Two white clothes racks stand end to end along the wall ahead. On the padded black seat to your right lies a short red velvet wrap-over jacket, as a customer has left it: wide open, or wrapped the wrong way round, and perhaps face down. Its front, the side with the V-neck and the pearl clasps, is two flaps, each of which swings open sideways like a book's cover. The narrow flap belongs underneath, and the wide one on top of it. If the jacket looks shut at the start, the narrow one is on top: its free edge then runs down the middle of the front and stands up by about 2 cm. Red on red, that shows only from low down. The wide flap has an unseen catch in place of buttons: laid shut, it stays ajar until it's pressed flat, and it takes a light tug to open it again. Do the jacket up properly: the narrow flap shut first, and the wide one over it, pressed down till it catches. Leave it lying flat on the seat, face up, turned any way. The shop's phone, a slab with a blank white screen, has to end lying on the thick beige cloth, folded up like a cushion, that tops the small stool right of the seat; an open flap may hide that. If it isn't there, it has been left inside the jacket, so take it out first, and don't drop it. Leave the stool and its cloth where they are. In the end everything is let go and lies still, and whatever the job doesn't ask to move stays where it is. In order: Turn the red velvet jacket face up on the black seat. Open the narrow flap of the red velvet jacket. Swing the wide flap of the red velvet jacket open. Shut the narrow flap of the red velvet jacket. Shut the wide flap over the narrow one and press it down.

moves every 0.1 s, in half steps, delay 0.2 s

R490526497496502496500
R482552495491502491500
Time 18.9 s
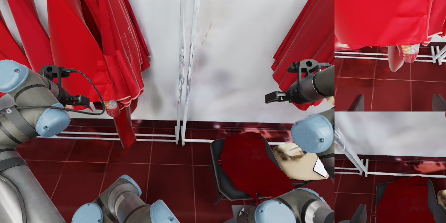C551 R606630366500586550600500501088 L404630366499587549600501501088

R469592490483504483490
R463612487479506479490
R455628487478508474483
R457628487478508476492
R457628487478506476486
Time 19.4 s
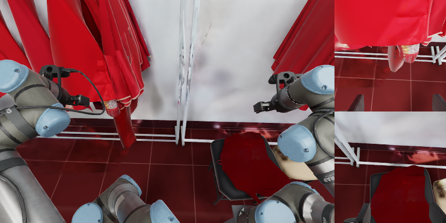C551 R599649363513591539599487498078 L404630366499587549600501501088

R457628487478506476493
R457626487478506474487
R457626487478508474493
R457626487478506474487
R457626487478506476493
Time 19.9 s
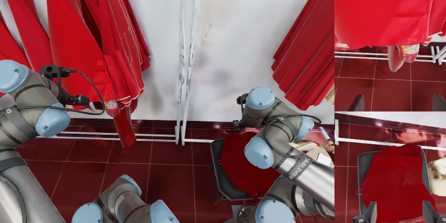C551 R590678361532592522595468496058 L404630366499587549600501501088

R457628487478506474488
R459628487480508475494
R463628489484506473490
R468628492488504473495
R474630494490502469493
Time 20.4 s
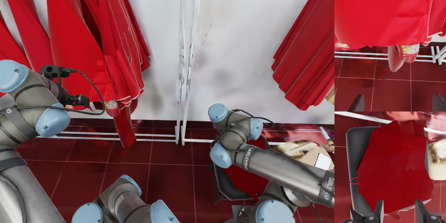C551 R580706358550586505586450498045 L404630366499587549600501501088

R478632497492502467500
R482632497496502466500
R482632499500500466500
R484620501500500470500
R486610501500500472500
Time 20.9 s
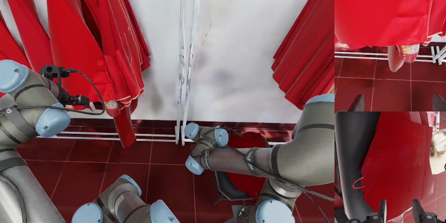C551 R575736357570571500571430500038 L404630366499587549600501501088

R490580501499500480500
R492560501501500484500
R496528502501500492500
R496514502
hold
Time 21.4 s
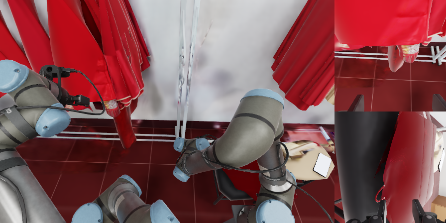C551 R573754357581559500559419500038 L404630366499587549600501501088

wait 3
R500514498
R498528498500500496500
R498538496500500494500
R496540498501500492500
R500536498
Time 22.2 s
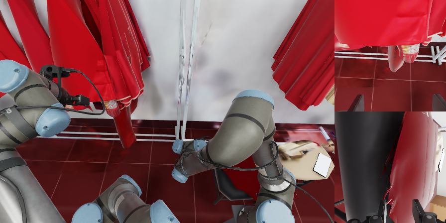C551 R573758357582557500557418500038 L404630366499587549600501501088

R502534498500498496500
R512520499
R518512497
R524504500
R526504500
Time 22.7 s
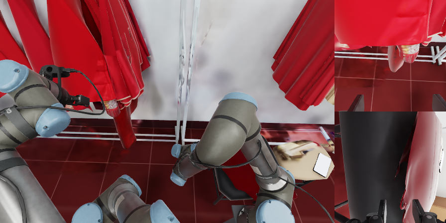C551 R574764356584555501555416500038 L404630366499587549600501501088

R526502500
R526502500
R518500499
R508500501
hold
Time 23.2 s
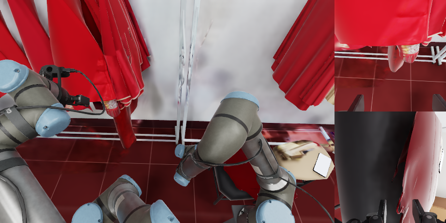C551 R579765356584555501555416500038 L404630366499587549600501501088

hold
hold
R500500500500500500462
R500500500500500500462
R500500500500500500462
R500500500500500500472
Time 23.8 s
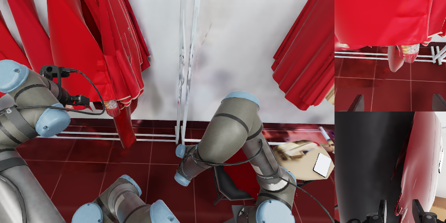C551 R579765356584555501555416500028 L404630366499587549600501501088

R500500500500500500473
R500500500500500500473
hold
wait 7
R500500500500500500514
R500500500500500500506
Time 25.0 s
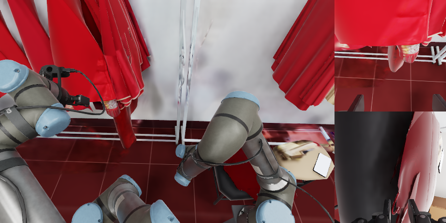C551 R579765356584555501555416500027 L404630366499587549600501501088

R500500500500500500506
hold
hold
hold
hold
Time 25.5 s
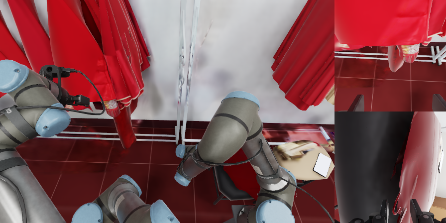C551 R579765356584555501555416500033 L404630366499587549600501501088

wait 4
R498498500501502486500
R498498500500502474500
R496498502500502468500
R498500500500500472500
R498500500501500484500
R500500500501500492500
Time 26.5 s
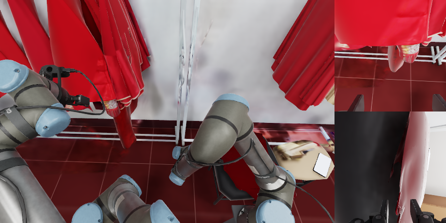C551 R579764356591540500540409499033 L404630366499587549600501501088

hold
hold
hold
hold
R500502500500500500467
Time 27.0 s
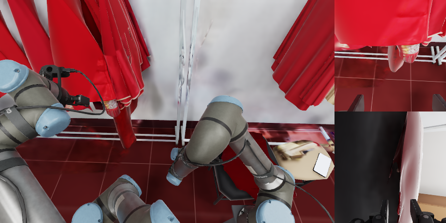C551 R579764356593537500537407499033 L404630366499587549600501501088

R500502500500500500467
R500500500500500500468
R500500500500500500483
R500500500500500500492
R500500500500500500492
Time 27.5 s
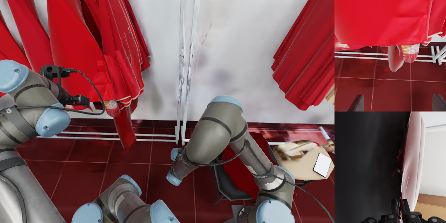C551 R579764356593537500537407499008 L404630366499587549600501501088

R500500500500500500492
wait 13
R500476500500500504492
R502454500499500508492
R506430498499500512492
R508424499499500514493
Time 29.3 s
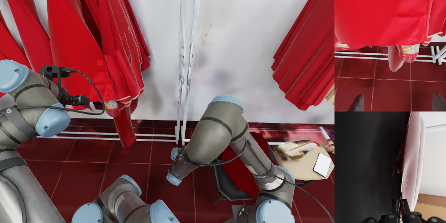C551 R579759356592540500540408499007 L404630366499587549600501501088

R510418499499500516493
R514418499499500518494
R522412499499500520495
R530406498501500522495
R536402498500500526495
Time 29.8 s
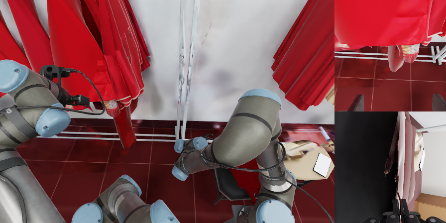C551 R581743356586551500551414500005 L404630366499587549600501501088

R540402499500500528495
R544404499498498530495
R544404499500500530495
R548408497500500532495
R548408497500500532495
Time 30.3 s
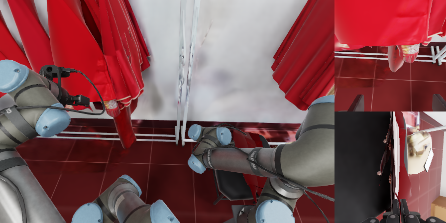C551 R590721356573568500568427500005 L404630366499587549600501501088

R552410498500498534495
R550408499500500534495
R552404501500500536495
R552402499499500538495
R556402500501500540495
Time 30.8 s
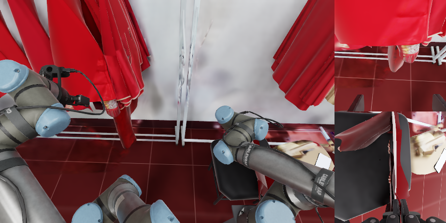C551 R603698356550587500587450500005 L404630366499587549600501501088

R556400500501500542495
R556400500499500540495
R554398498499500540495
R549396493500500536495
R543394489502500534495
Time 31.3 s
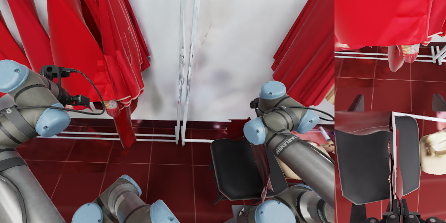C551 R614678356523597499597477500005 L404630366499587549600501501088

R533396484500496526495
R529398480501494522495
R522420477499480516495
R518440473499468512495
R512472471500444506495
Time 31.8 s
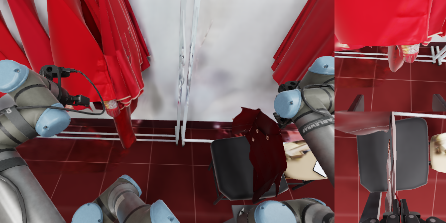C551 R622655353503600500600497504005 L404630366499587549600501501088

R510486469500430502495
R508498466500420502495
R508502464500418500495
R508502464500416500495
R508502464500416500495
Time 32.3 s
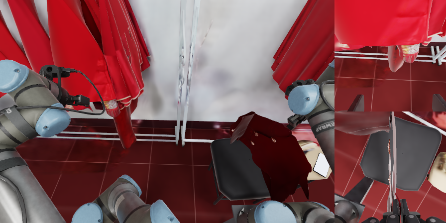C551 R624651346500600500584500554005 L404630366499587549600501501088

R508500464500416500495
R510500465500416500495
R510500467500418500495
R510500467500420500495
R508502470500432500495
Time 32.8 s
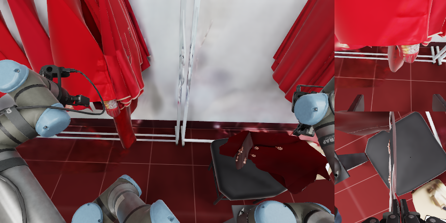C551 R626651338500600500533500594005 L404630366499587549600501501088

R506502472500442500495
R505502480500460500495
R503500484500470500495
R503500492500486500495
R500500496498494500495
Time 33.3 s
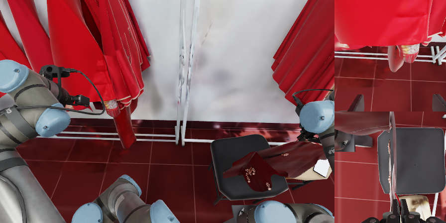C551 R628651333500600500492500600005 L404630366499587549600501501088

hold
hold
hold
hold
R507500492502514498495
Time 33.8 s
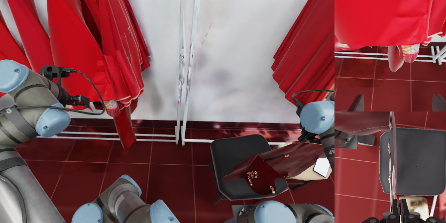C551 R628651333500600499489500599005 L404630366499587549600501501088

R515500487502528498495
R526504476500552498495
R532504470500564500495
R535510460500560500495
R533514458500546500495
R531526452500530500495
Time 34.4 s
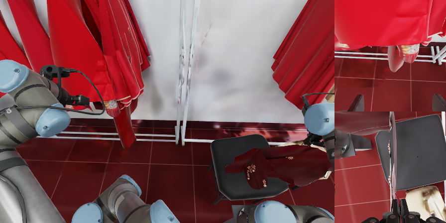C551 R633652328501600501526499597005 L404630366499587549600501501088

R533532450500522500495
R525548458500512502495
R518558471498508502495
R505572486496504502495
R500578494
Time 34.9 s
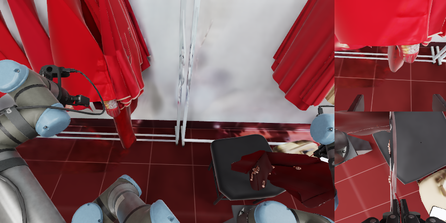C551 R639660318500600500541500591005 L404630366499587549600501501088

R495576508492496503495
R493570518488494505495
R489556543479486509495
R484548559473480510495
R483538575469476512495
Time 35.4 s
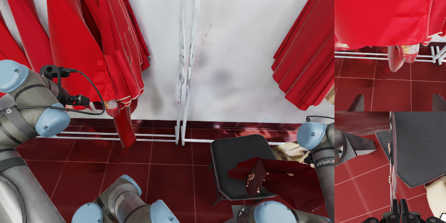C551 R639676320498600492539508592005 L404630366499587549600501501088

R485536577469476510495
R486536583471476508495
R486536585472474506495
R486540587472476506495
R488544587472478504495
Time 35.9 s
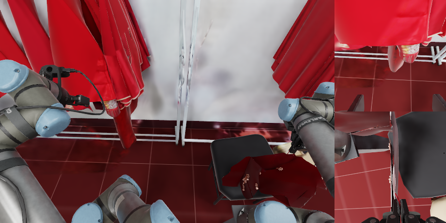C551 R636684339494595469519532593005 L404630366499587549600501501088

R488550587472480504495
R490554588472480502495
R490558586472482502495
R490560584472484502495
R491566580472488502495
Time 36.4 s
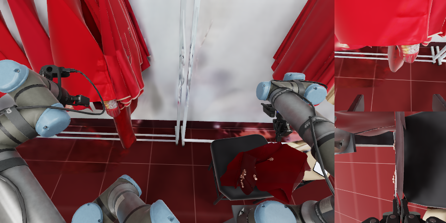C551 R633695359499585448504552585005 L404630366499587549600501501088

R491570578474492500495
R491574574474494498495
R491574574474494498495
R491578570474494500495
R493580570476496500495
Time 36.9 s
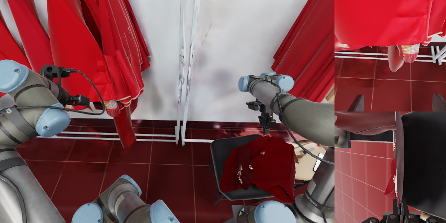C551 R631711376503573431498569573005 L404630366499587549600501501088

R494584564478496501495
R494586560480496499495
R493590552482496499495
R493594548482498499495
R493596546484498499495
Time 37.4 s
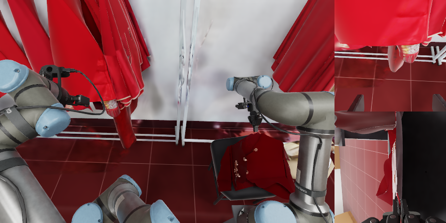C551 R629732392506559420496581559005 L404630366499587549600501501088

R495596546484500499495
R495588540488498499495
R496578534490500499495
R496568524492500499495
R497564522494500500495
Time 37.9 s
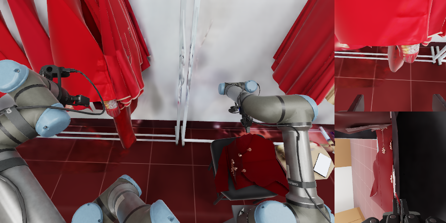C551 R628751402507551414496586551006 L404630366499587549600501501088

R497564520494500500495
R497564520496500500493
R499558518496500500493
R497550514498500500492
R497530508
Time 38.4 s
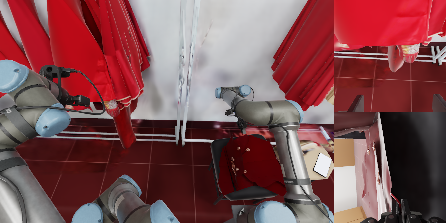C551 R628763406507548413496588548009 L404630366499587549600501501088

R498516502
hold
hold
hold
hold
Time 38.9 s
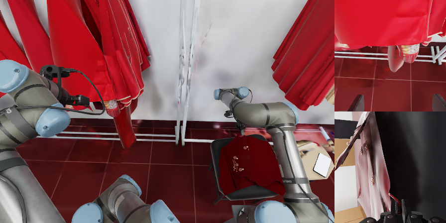C551 R628767407507548412496588547010 L404630366499587549600501501088

hold
hold
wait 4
R500500500500500500514
R500500500500500500512
R500500500500500500512
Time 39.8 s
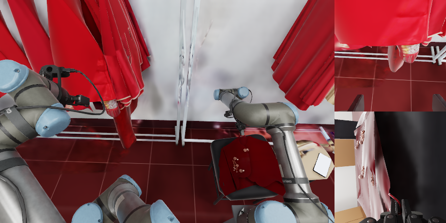C551 R627767407507548412496588547014 L404630366499587549600501501088

hold
hold
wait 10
R501490516
R500482530
R498466528514500501500
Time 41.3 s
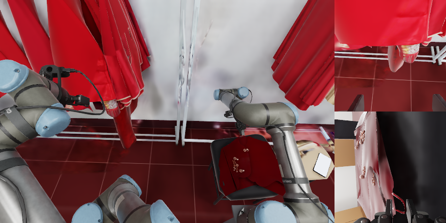C551 R627767407507547412496588547022 L404630366499587549600501501088

R497454510526500502500
R495422486550500503500
R491398479566500504500
R490386463572504503500
R492388465568508501500
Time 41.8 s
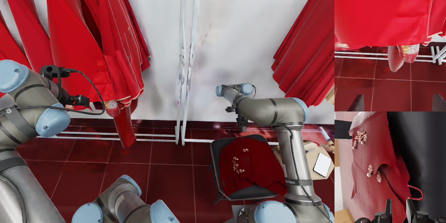C551 R627754408506568427495573568022 L404630366499587549600501501088

R499398456555524494500
R505406450547536491500
R510418443531556488505
R512424437525566488505
R516430435519576485508
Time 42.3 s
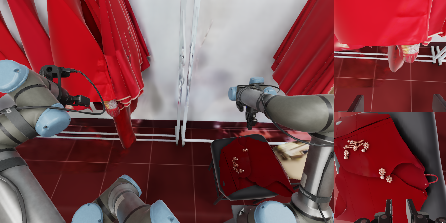C551 R627730396499593463520537591024 L404630366499587549600501501088

R517430433519578485500
R516430435519580485506
R516428435519580485500
R516430435519580483505
R516428435517578483500
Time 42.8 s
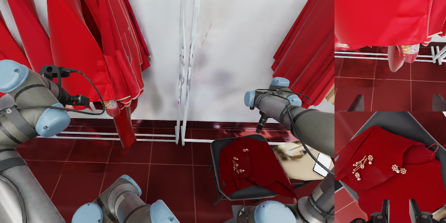C551 R630716383493597478569521569032 L404630366499587549600501501088

R516432435517576485505
R518432435517574485500
R518440443517564487500
R515446451513554489500
R510462465509538493500
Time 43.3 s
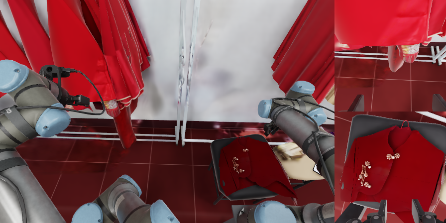C551 R634701368497600495598504520037 L404630366499587549600501501088

R508472472506528494500
R503486486504514498500
R502494494502506500500
R500498500
hold
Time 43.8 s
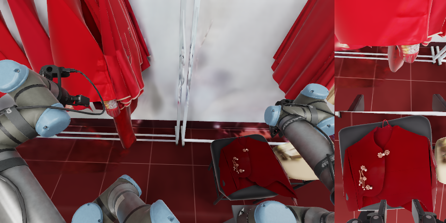C551 R635695363500600500600500500037 L404630366499587549600501501088

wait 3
R498522504499498510500
R494546504499496522500
R490586503497494540500
R486608501497492550500
R486624503496492558500
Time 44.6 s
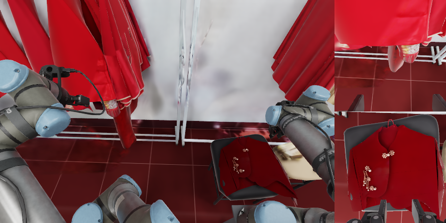C551 R634705364484599499599516503037 L404630366499587549600501501088

R484624503496492558500
R486622505496492558500
R486620505496490558500
R488606505497492552500
R488594503497494546500
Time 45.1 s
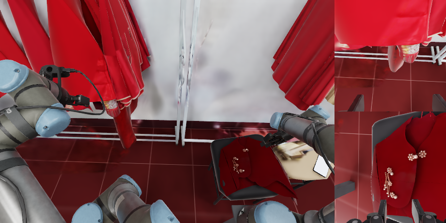C551 R631729365446584494583555508037 L404630366499587549600501501088

R492568501498496532500
R494554500498496524500
R496526500499498512500
R498512500
hold
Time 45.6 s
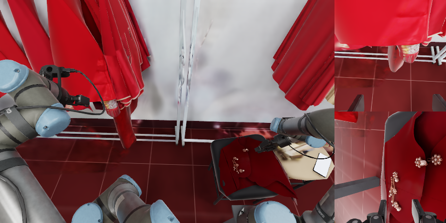C551 R629745365427567490567574509037 L404630366499587549600501501088

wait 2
R492526497
R484550495498502500500
R478564495
R480558495498504500500
R484548497
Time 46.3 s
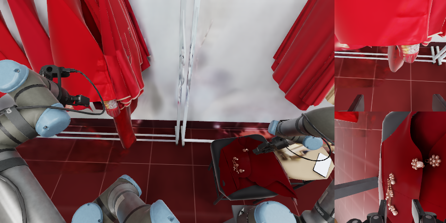C551 R627751365426567491567574508037 L404630366499587549600501501088

R488542497
R490538497
R490538497
R486528497
R480518497
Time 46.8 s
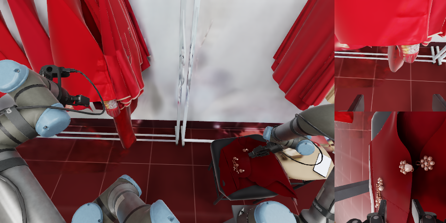C551 R625761364426567492567574508037 L404630366499587549600501501088

R474506496
R472504496
R474488496500500494500
R476476496501500488500
R476462496502500476500
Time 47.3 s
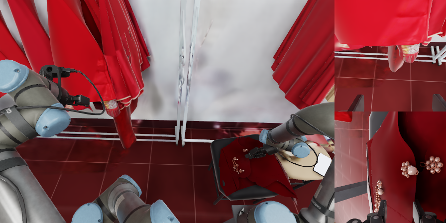C551 R619762364428568492568573507037 L404630366499587549600501501088

R478460497502500470500
R472452498505500456494
R468448498507500448494
R452442495508500444489
R442440492505500448494
